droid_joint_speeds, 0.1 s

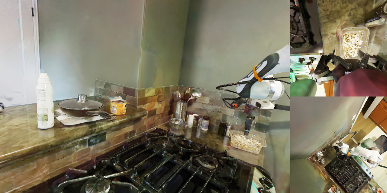R joints -45 11 -16 -119 3 136 116, 288 -526 112, 0 -9 -100, 1 -100 9, 88. Camera 232 491 436, 61 -77 -20, -77 -64 9

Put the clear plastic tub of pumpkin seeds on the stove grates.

[-0.01, 0.01, 0.01, 0.01, 0.00, 0.00, 0.00, 0.00]
